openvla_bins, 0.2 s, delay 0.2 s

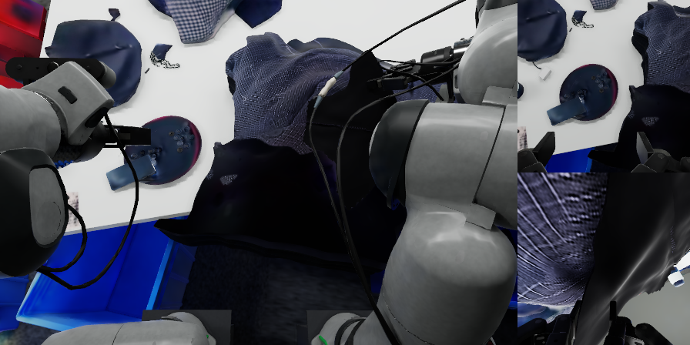R 295 -234 792, -77 3 64, -52 56 -65, 33. L -249 -62 549, 1 -9 100, 100 2 -1, 90. Camera 877, -1 -42 -91

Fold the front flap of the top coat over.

141 128 127 129 127 127 90 128 128 128 128 128 128 255
